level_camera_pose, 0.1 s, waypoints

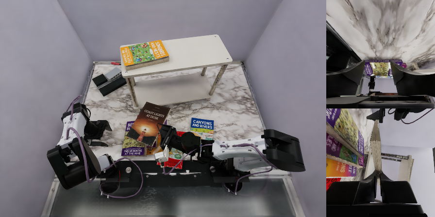R -15 672 274, -87 22 43, -20 -98 8, 9. L -296 787 264, 10 99 -2, 5 2 100, 80. Camera 851, 0 87 49, 100 0 0
R496668319413522543480402508009 L426697316510599498505502600080

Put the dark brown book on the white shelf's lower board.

R511668329437523574485403517000 L426697316510600499505501600080
